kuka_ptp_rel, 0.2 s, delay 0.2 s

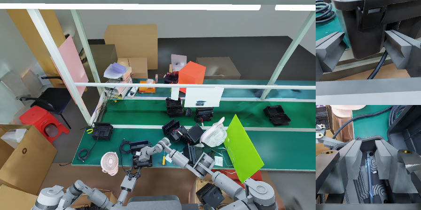R joints 152 -102 -120 -40 41 61 -39, 485 156 121, 20 54 -82, 98 -16 14, 18. L joints 57 79 26 -71 41 84 -137, 440 162 32, 91 -27 -32, -28 -96 0, 53. Camera -114 -7 1389, 69 -2 -73, -4 -100 0

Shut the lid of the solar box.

R: PTP_REL {A1 0.21, A2 0.41, A3 0.20, A4 -2.23, A5 -0.31, A6 1.97, A7 1.18}
R: GRIP(18.7)
L: GRIP(46.0)
